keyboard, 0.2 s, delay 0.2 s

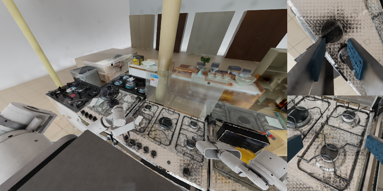R 371 603 328, 6 64 76, 100 0 -8, 94. L -137 708 411, 3 100 6, 90 -5 44, 30. Base. Head 28 38. Camera 770, 0 60 80, 100 0 0

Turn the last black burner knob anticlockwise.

L> a11 f1 w7 e4 j1 x1
